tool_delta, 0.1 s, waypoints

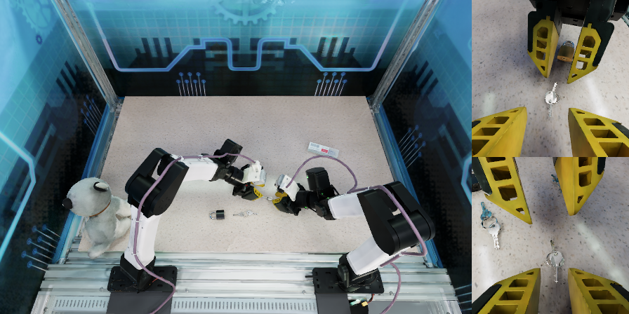R 137 910 428, -71 62 33, 43 2 90, 21. L 78 892 453, 80 58 -16, -18 -2 -98, 36. Camera 938, -1 83 55, 100 1 0

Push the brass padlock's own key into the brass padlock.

R493502511498501501499 L500500500499499500501
